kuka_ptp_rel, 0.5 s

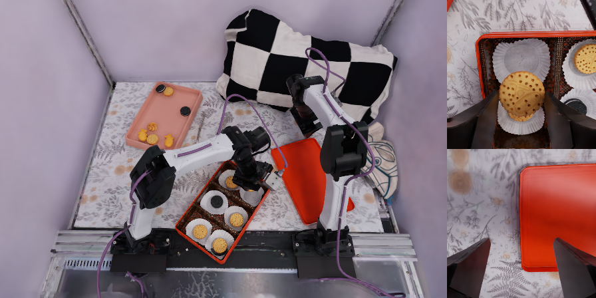R joints 10 120 105 -73 28 82, 413 -278 119, 13 -45 -88, -95 -30 1, 73. L joints -56 114 95 -58 29 65, 185 -68 110, -29 -41 -87, -82 57 1, 48. Camera -180 6 971, 50 2 -86, 1 -100 -2

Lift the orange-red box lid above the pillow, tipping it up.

R: PTP_REL {A1 -3.51, A2 3.39, A3 -3.25, A4 4.85, A5 -13.04, A6 -3.80}
R: GRIP(42.7)
L: PTP_REL {A1 -0.96, A2 2.86, A3 -6.17, A4 9.15, A5 -0.26, A6 -0.71}
L: GRIP(35.0)
